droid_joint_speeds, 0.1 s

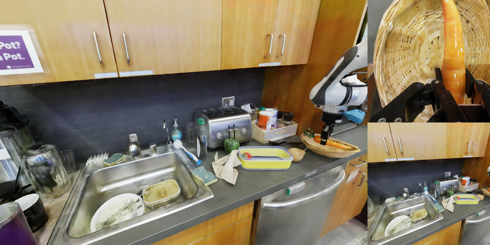R joints -13 10 -25 -134 7 144 -63, 402 -321 71, 1 0 -100, -31 95 -1, 31. Camera -17 600 485, 89 -30 -34, -34 -94 -6

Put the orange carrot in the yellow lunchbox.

[0.24, -0.35, 0.17, -0.26, -0.22, -0.14, 0.08, 1.00]
